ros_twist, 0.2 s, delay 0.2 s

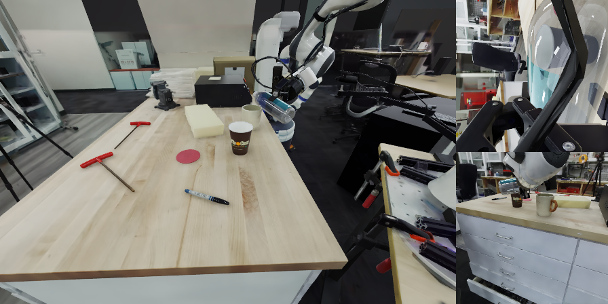R 550 -68 144, 20 93 -30, 3 -31 -95, 66. Camera 329 550 364, 47 -68 -56, -83 -56 -1

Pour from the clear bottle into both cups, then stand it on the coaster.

twist: {linear: {x: 0.019, y: -0.013, z: -0.043}, angular: {x: -0.32, y: -0.63, z: 0.00}}
gripper: {position: 0.025}
